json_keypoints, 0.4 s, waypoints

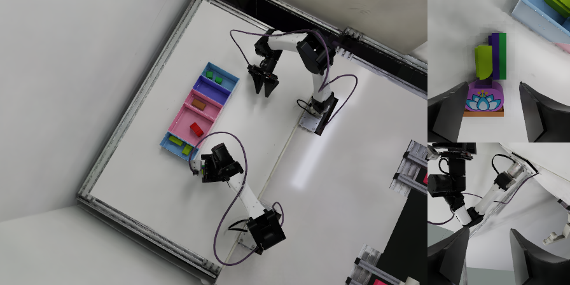R 266 -213 146, -6 94 -33, -75 -26 -61, 53. L 302 178 74, 49 28 -82, 53 -85 3, 65. Camera 276 203 1336, 6 -10 -99, -88 -48 0
{"right": {"points": [272.4, -326.4, 185.6, 292.7, -204.0, 167.7, 238.3, -222.9, 123.6]}, "left": {"points": [243.2, 144.0, 172.6, 324.8, 141.3, 74.7, 279.8, 214.0, 72.6]}}

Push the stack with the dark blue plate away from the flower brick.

{"right": {"points": [272.5, -326.4, 185.7, 292.1, -204.1, 167.3, 238.5, -222.9, 123.8]}, "left": {"points": [242.4, 145.7, 166.6, 322.6, 147.0, 67.7, 277.3, 219.3, 68.7]}}
